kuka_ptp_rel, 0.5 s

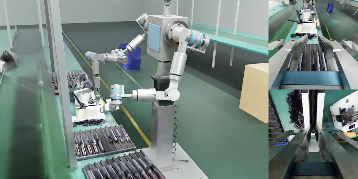R joints 143 -92 -116 -54 21 104 24, 466 -163 122, -1 1 -100, -2 -100 -1, 11. L joints -109 -75 109 -76 -78 79 83, 463 149 193, -1 -86 -50, -100 1 1, 35. Torso joints 166. Base. Camera 771 1720 920, -28 -90 -34, -95 30 0

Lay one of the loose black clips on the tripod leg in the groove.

R: PTP_REL {A1 -0.44, A2 1.15, A3 0.75, A4 -13.06, A5 -0.45, A6 7.99, A7 3.03}
R: GRIP(56.1)
L: GRIP(36.3)
SET_base({forward 0.2, left 0.0, turn_left 0.14})
